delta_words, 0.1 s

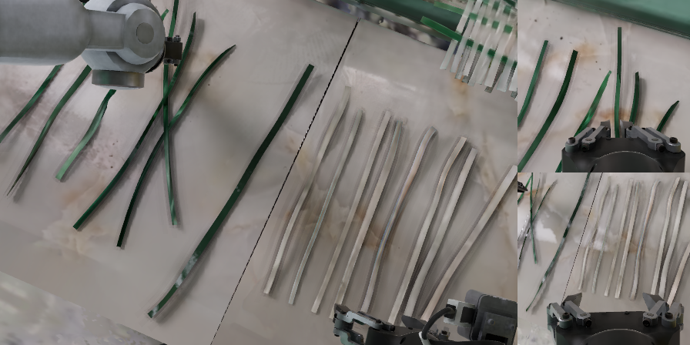R 134 799 64, -21 90 39, 95 28 -13, 89. L -151 920 469, 2 92 39, 100 0 -6, 16. Camera 956, 0 96 29, 100 0 0

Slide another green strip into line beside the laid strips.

R right 0 open 1 L right 1 down 5 away 1 tipaway 0 close 1
